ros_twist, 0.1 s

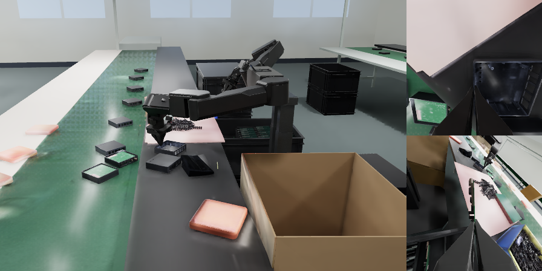R 126 -443 124, 50 76 -40, 82 -28 49, 2. L 511 117 30, -8 -12 -99, -83 55 0, 2. Camera 475 1723 650, -10 -93 -34, -99 10 0

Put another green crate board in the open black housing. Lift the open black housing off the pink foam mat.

right_twist: {linear: {x: 0.000, y: 0.000, z: 0.000}, angular: {x: 0.00, y: 0.00, z: 0.00}}
right_gripper: {position: 0.000}
left_twist: {linear: {x: -0.007, y: -0.001, z: 0.006}, angular: {x: -0.02, y: 0.00, z: 0.00}}
left_gripper: {position: 0.000}
